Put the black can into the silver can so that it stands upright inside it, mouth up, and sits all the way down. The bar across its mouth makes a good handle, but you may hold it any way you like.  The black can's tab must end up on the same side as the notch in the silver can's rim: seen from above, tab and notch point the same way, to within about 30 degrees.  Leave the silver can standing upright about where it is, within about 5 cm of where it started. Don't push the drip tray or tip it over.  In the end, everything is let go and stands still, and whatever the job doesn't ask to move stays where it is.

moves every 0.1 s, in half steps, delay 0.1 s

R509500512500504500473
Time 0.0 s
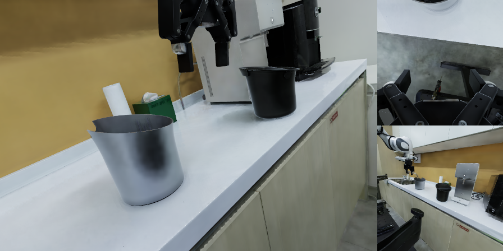C517 R507509339484599498564512576083e617408286

R516502525500506498473
R532502550500512498475
R547504569501518496483
R551504572501518496492
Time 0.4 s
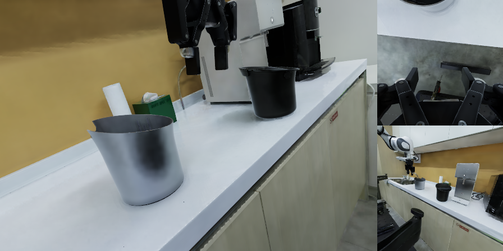C517 R509509345484599499568512573056e617408286

R556504575501520494500
R556504575501520494500
R559504577500520492500
R559504579500522492500
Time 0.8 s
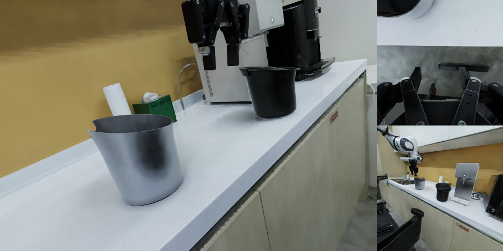C517 R517510357485599501574510566056e617408287

R557502579498522492500
R555500578498522492500
R553498580498522492500
R554498582498522492500
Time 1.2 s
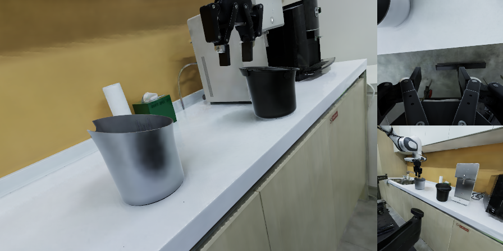C517 R524511367487599502580509559056e616408288

R552500583498522492500
R552500585498522492500
R552500585498522492500
R552500583496522493500
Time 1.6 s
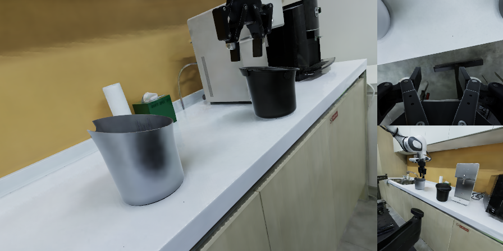C517 R533511380490599503587508549056e614408292

R552500585496522493500
R552500585496522491500
R552502585496522491500
R550502585496522491500
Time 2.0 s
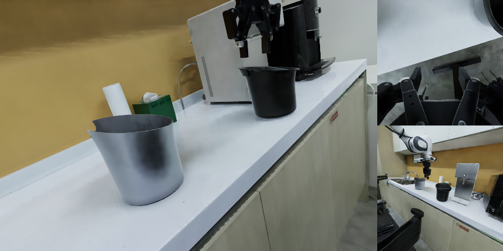C517 R541511392492600503592506539056e611408297

R553502586496524493500
R552502585496522493500
R553504586496522493500
R553504586496522491500
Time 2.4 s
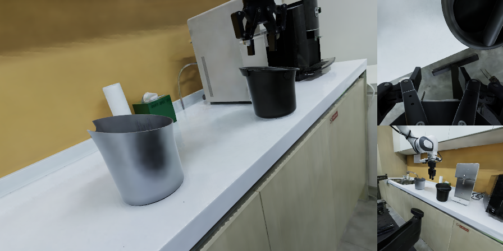C517 R549512405494600503596505529056e609409303

R552506585496522491500
R551506587496522491500
R551508587496522493500
R550508583496522493500
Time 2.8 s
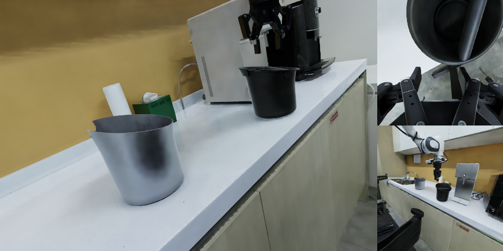C517 R557513417496600502598503518056e606410310

R537506561496516493500
R530506553494514493500
R525504546495512495500
R524504542497512495500
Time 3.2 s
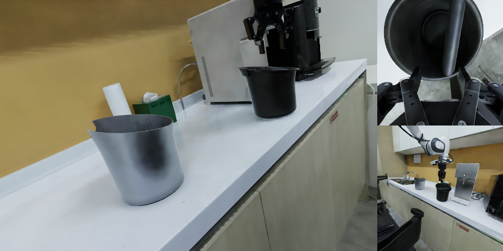C517 R562515425498600502599502511056e604412317

R523504538497512495500
R519504530497510497500
R516502525497508497500
R512500518497506497500
